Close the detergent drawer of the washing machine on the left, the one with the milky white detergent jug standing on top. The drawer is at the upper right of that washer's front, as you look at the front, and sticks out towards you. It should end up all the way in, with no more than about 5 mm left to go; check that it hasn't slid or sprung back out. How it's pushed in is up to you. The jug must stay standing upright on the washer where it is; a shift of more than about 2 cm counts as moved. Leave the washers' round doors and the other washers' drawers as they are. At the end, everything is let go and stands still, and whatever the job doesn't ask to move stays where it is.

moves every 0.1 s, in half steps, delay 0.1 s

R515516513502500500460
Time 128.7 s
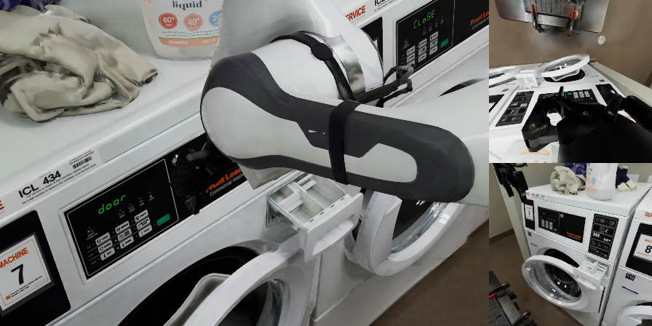C545 R494678408483598506422491438084e587604316

R532532527504502498460
R549550540506504499460
R562562551508504499460
R568566556510502499460
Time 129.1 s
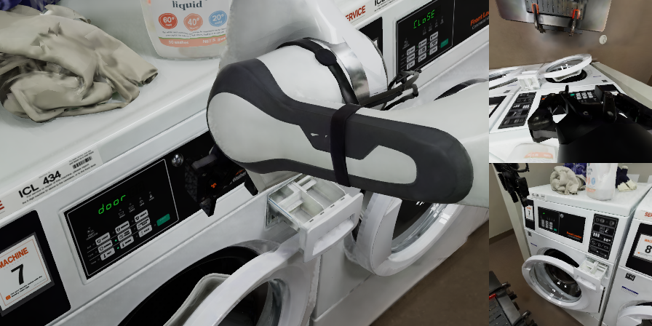C545 R498682411484599507421491439056e587604316

R568568556512502499460
R568568554512502499460
R568568552512502499469
R553552541510500499479
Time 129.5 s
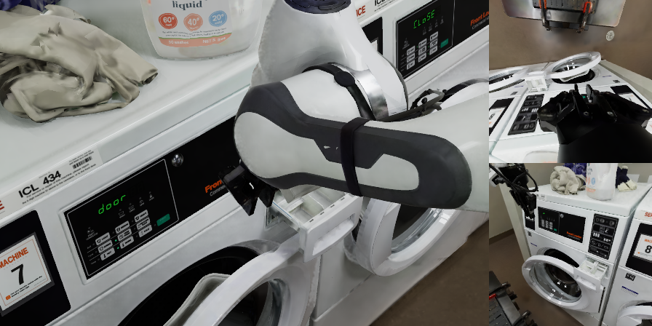C545 R507691419485598511419494441017e586604316

R553552541510500499489
R554554545512500499500
R560562549514500497500
R553554541512500497500
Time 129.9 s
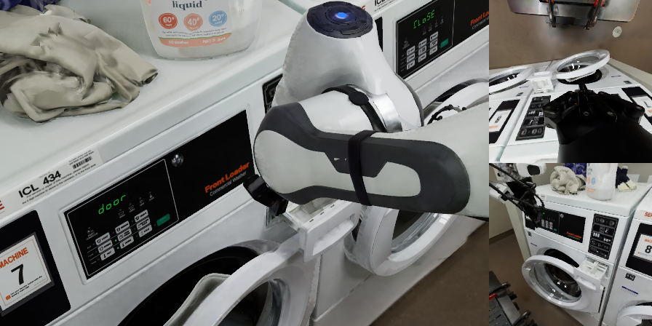C545 R514699424486598515419497442000e585603317

R553556541510500497500
R555558543512498497500
R560564549512498497500
R551554540510498497500
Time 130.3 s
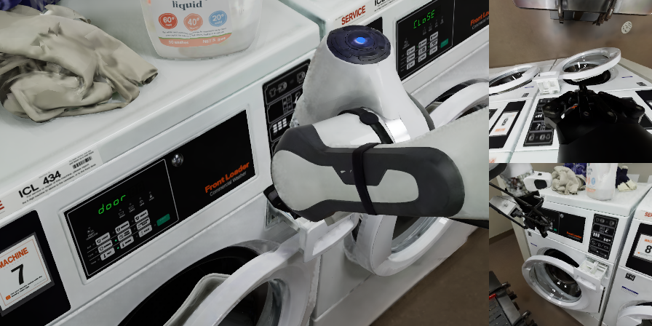C545 R521707430487597520418501443000e582602319

R551556540510500497500
R553560543512498495500
R558566547514498495500
R551556538510498495500
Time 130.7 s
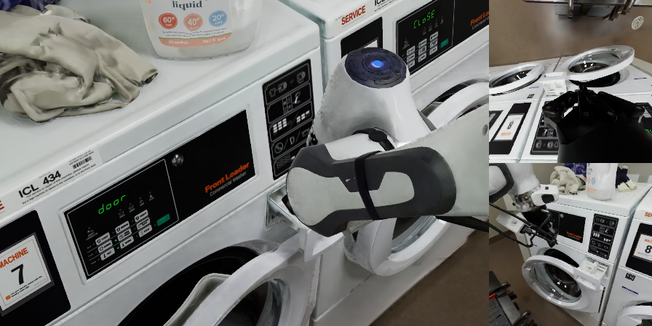C545 R527715436488596525418504443000e579600325

R551560538510498495500
R551562542512496495500
R554570547514496495500
R547560538510496495500
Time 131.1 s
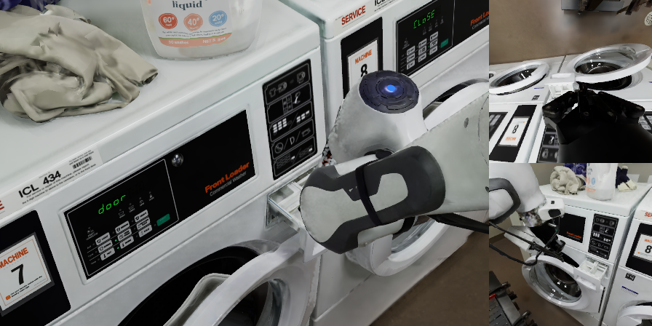C545 R534724441490595530418509444000e575598333

R547564538510496495500
R547566540510494495500
R550574546512494495500
R552582547513494493500
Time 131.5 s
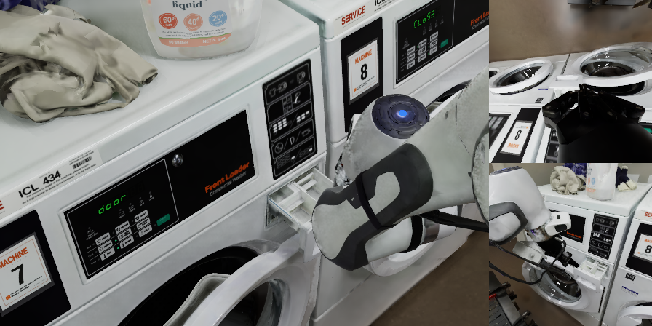C545 R540733446491594534418513444000e570598345

R552588551513492493500
R542576546511492493500
R534576551513490493500
R525576558513490493500
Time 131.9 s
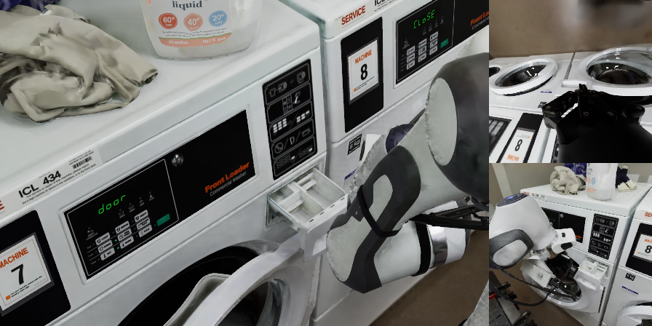C545 R546744451492592539420518443000e565601362

R511570565515486491500
R498564570513482491500
R480544575513484493500
R466526575512488497500
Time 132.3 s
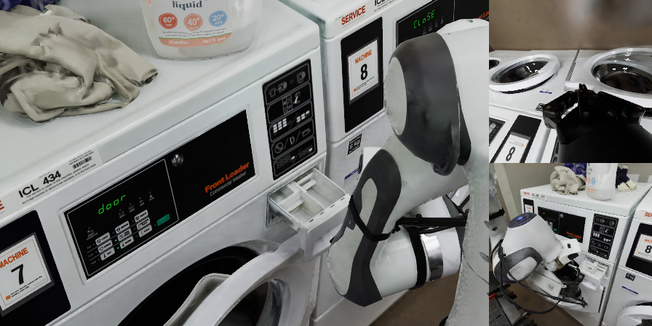C545 R547753458493590543424523439000e559607377

R456510575510490501500
R450502572510492503500
R446498574510496505500
R443498576510498505500
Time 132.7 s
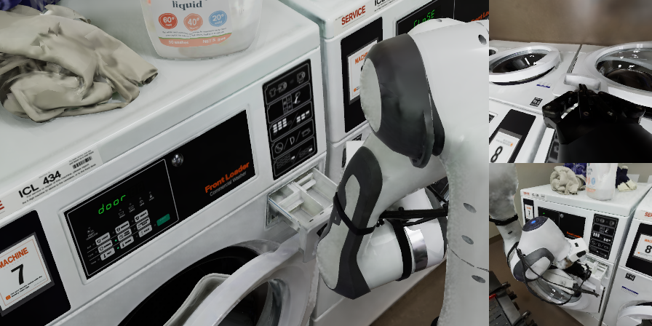C545 R542756467491588547427526436000e556611385

R437496581511498507500
R435496585511498507500
R448496568509500507500
R452496564509500507500
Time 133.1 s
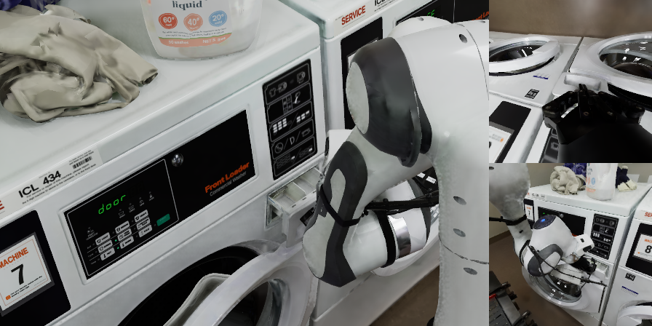C545 R534755475488586549428527436000e553614389

R457496559507500507500
R462496551508502505500
R464496549508502505500
R466496543508502505500
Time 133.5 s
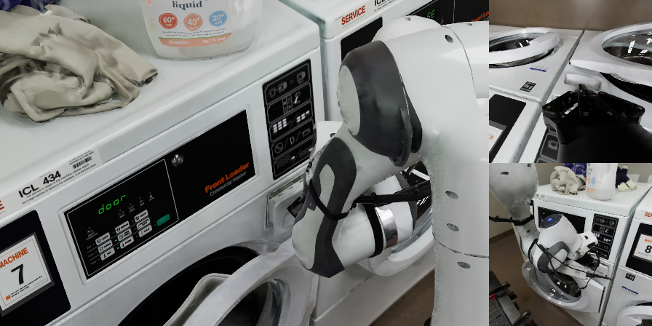C545 R529755482486585551429527436000e551617391

R469496539508502505500
R473496536506502504500
R475494532506502504500
R477494530506502504500
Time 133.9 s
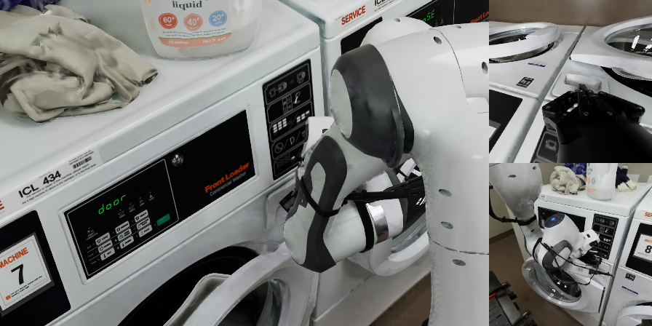C545 R526756485485584553429528436000e550619393

R477494530504502504500
R473492534506502504500
R473490536506500504500
R473490534506500504500
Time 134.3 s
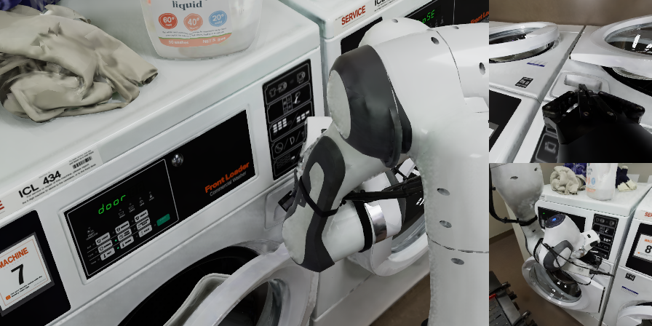C545 R526756486485584553428528436000e549619394

R473488534506500504500
R473488534506500504500
R473486534506500504500
R473486534506500504500
R473486534506500504500
R473486534506500504500
R473486534506500504500
R493488511504502504500
R511488489502502502500
R513488485
R533480465500502500540
R551470444498504498540
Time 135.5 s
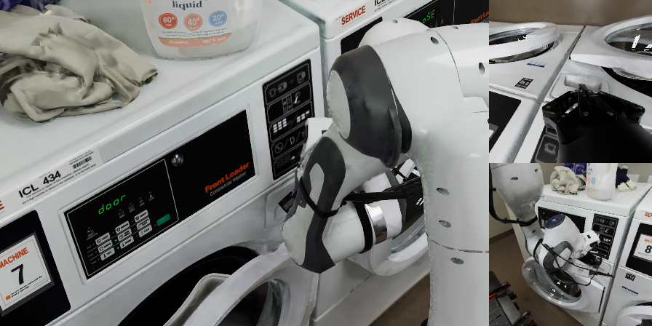C545 R526757485485584553428528436002e550619393

R562460433498504496540
R571432420500502496540
R574406408504500494540
R566396413506498495540
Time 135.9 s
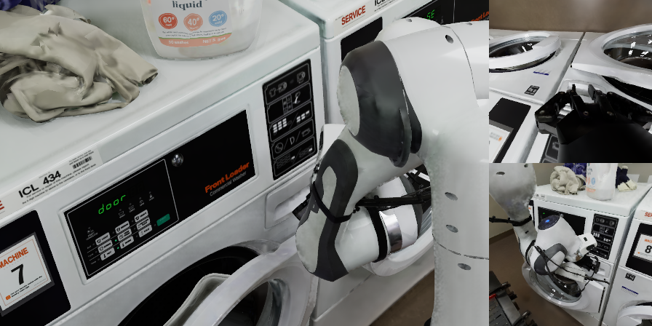C545 R534754478488585552427528438037e552615389

R555392420510496495540
R533418439508496499534
R518446455504498498525
R509468471502498500515
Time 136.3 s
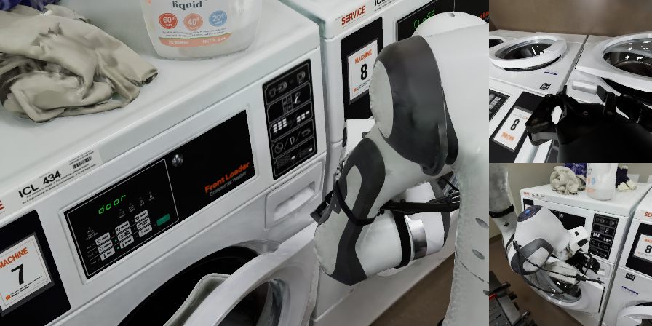C545 R541743471489583555428532438074e557607378

R506482480500500498506
R505486486
R507486489
R505486488
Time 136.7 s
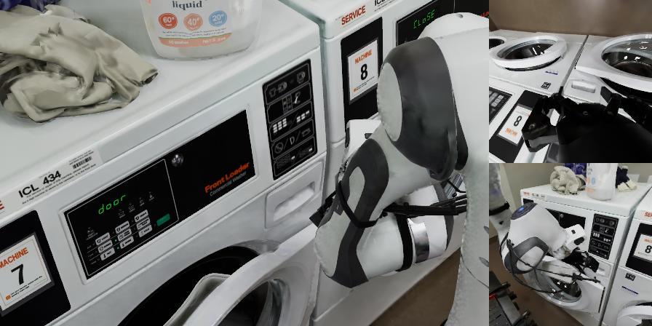C545 R542741469489583555428532438084e558605374

R505488490
R504494494
R502498498
hold
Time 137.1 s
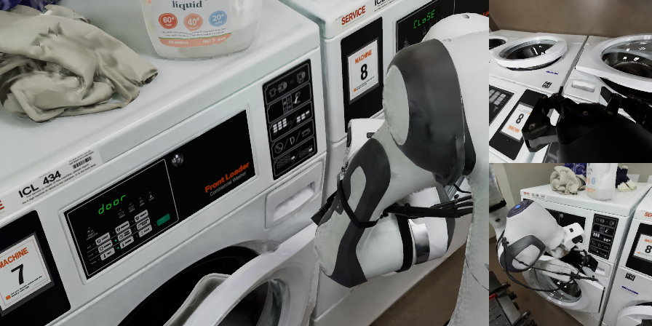C545 R542740467490583555429532438084e559604372

hold
R500504502
R500502504
R500502504
R500502504
R500502504
R500502504
R500502504
R500502504
R500502504
R500502504
R500502504
R500502504
R500502504
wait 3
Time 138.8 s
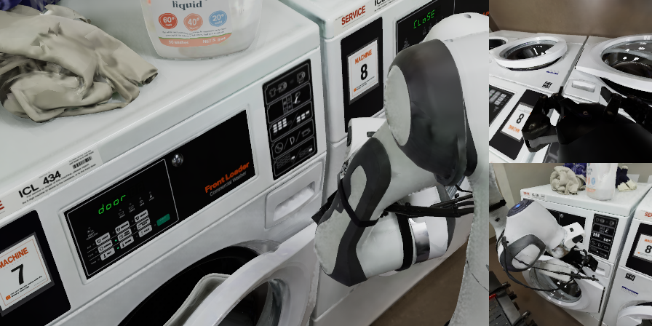C545 R542739467490583555429532438084e559604372

hold
hold
hold
hold
